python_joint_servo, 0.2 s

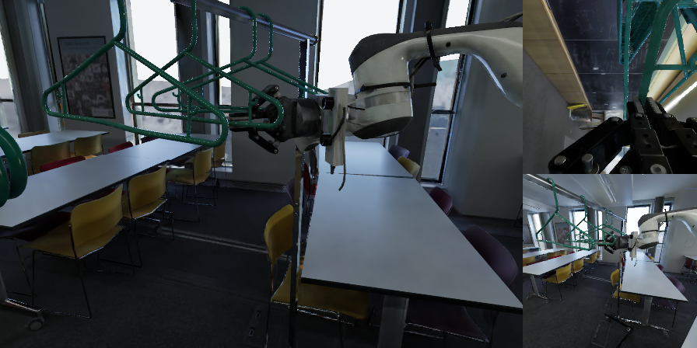R joints 34 -3 -8 -107 98 122 -16, 522 464 646, 10 100 -1, 1 1 100, 9. Camera 56 728 710, 79 -55 -28, -57 -82 1
arm.servo_j([0.600, -0.057, -0.132, -1.862, 1.718, 2.126, -0.280])
arm.gripper.move(0.009)

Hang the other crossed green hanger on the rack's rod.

arm.servo_j([0.600, -0.058, -0.132, -1.861, 1.716, 2.127, -0.277])
arm.gripper.move(0.032)
